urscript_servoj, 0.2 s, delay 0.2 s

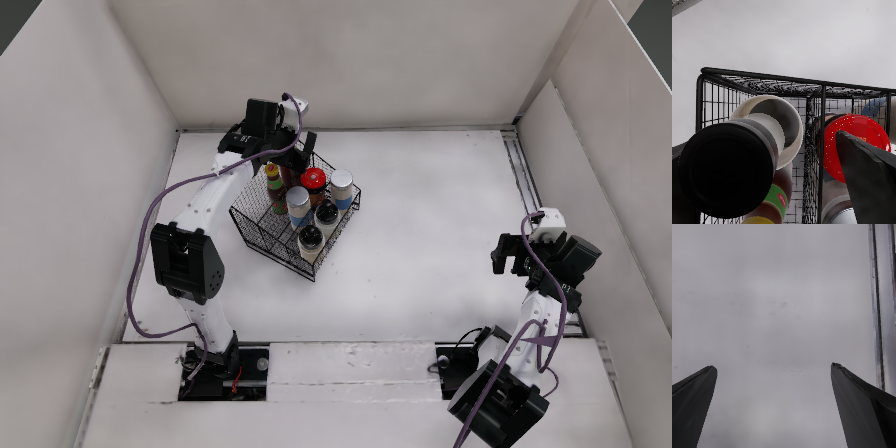R joints -41 44 30 -26 -35 -25, 228 -388 133, 83 2 -56, 2 -100 0, 91. L joints -17 105 99 -35 8 9, 472 148 212, 67 -34 -66, -47 -88 -2, 92. Camera -147 33 940, 49 0 -87, -1 -100 -1
servoj([-0.7219, 0.7662, 0.5314, -0.4545, -0.6087, -0.4400]) # right
rq_move(1) # right
servoj([-0.2927, 1.8349, 1.7362, -0.6178, 0.1333, 0.1579]) # left
rq_move(0) # left

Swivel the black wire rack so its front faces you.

servoj([-0.7219, 0.7662, 0.5327, -0.4545, -0.6087, -0.4400]) # right
servoj([-0.4312, 1.8838, 1.8094, -0.6572, 0.2799, 0.1732]) # left
